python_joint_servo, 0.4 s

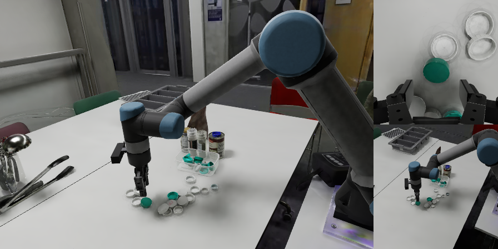R joints -164 -52 88 -125 -90 -22, 618 312 83, 0 0 -100, 61 -79 0, 52. Camera 69 754 617, 56 -72 -41, -80 -59 -6
arm.servo_j([-2.870, -0.916, 1.531, -2.187, -1.568, -0.388])
arm.gripper.move(0.052)

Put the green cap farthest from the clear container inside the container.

arm.servo_j([-2.870, -0.904, 1.532, -2.197, -1.567, -0.389])
